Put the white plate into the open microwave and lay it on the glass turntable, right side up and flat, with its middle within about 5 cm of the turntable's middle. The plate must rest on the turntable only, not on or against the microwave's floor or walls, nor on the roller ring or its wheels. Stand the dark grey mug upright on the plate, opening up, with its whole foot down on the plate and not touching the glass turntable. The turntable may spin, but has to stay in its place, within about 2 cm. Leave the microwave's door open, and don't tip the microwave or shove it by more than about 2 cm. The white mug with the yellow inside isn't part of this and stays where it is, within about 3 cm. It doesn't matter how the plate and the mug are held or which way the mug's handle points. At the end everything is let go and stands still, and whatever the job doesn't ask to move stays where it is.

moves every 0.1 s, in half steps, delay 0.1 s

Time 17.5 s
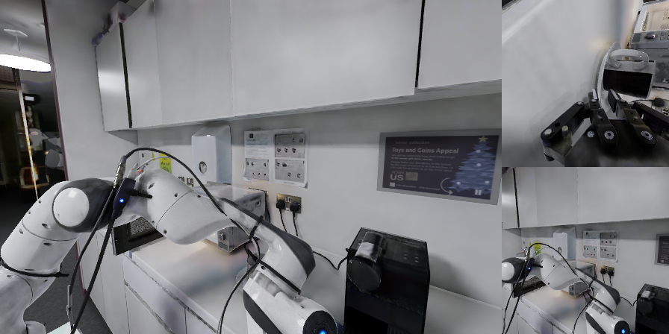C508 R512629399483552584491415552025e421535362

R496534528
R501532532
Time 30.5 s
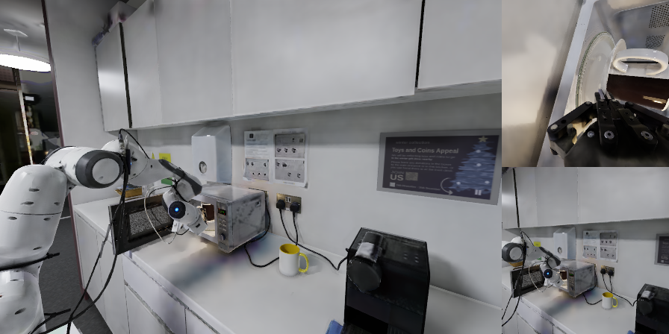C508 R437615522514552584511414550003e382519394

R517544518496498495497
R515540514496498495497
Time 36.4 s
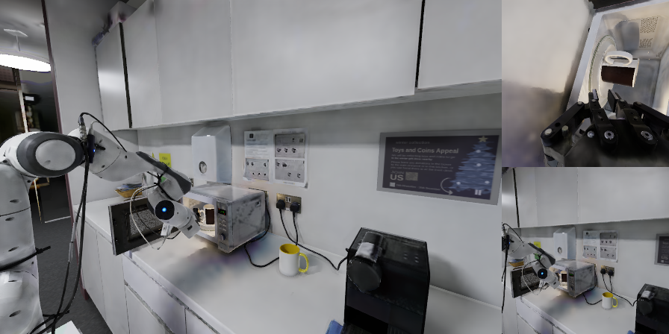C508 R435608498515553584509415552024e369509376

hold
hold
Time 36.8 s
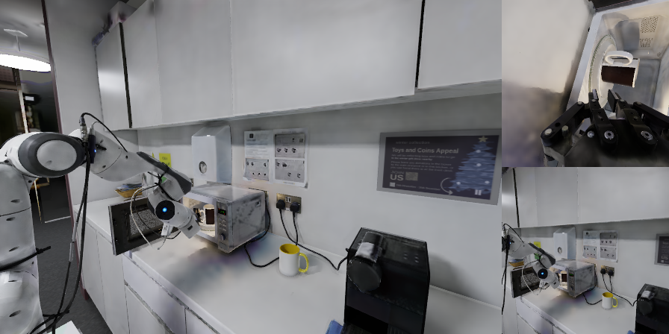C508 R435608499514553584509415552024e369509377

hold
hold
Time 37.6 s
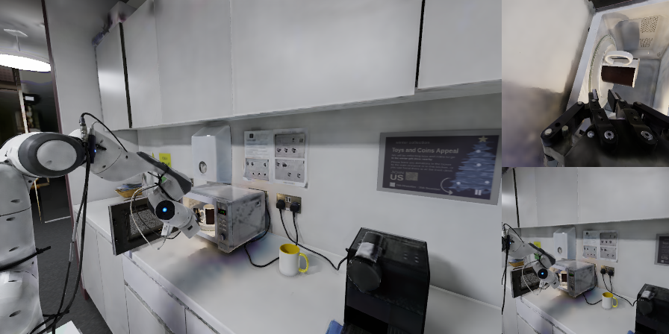C508 R435608499514553584509415552024e369509377

hold
hold
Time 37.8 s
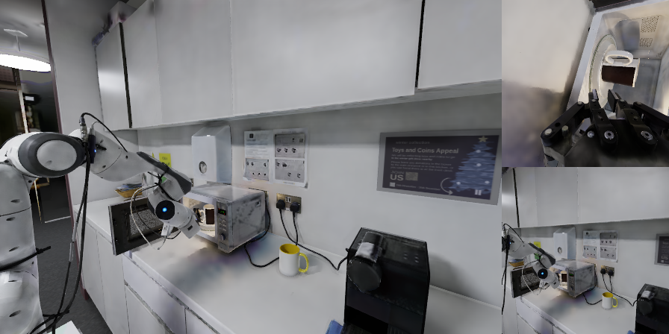C508 R435608498515553584509415552024e369509377

done
